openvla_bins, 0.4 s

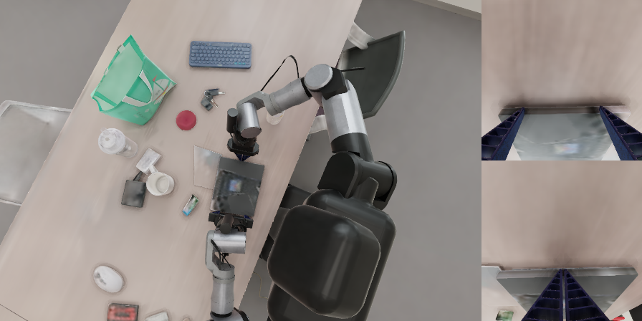R 5 -6 1179, -7 42 91, 98 20 -2, 5. L -35 221 1149, 3 -6 100, -99 -16 2, 103. Camera 1186, 0 -13 -99

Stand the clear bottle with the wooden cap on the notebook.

133 110 95 128 128 128 12 125 144 96 128 127 129 255
